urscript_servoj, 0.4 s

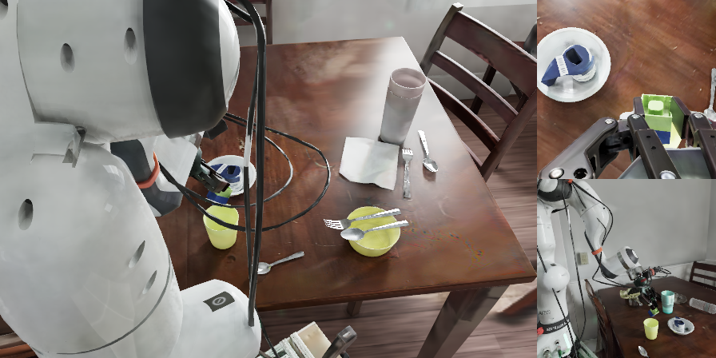R joints 3 -2 -32 -150 -70 151 -63, 384 -273 177, 4 -55 -83, -99 -13 3, 31. Camera -212 -9 876, 57 -37 -73, -54 -84 1
servoj([0.0496, -0.0267, -0.5583, -2.6266, -1.2253, 2.6421, -1.1035])
rq_move(165)

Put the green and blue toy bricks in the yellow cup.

servoj([0.0614, -0.1115, -0.5245, -2.7085, -1.3084, 2.5860, -0.9685])
rq_move(255)
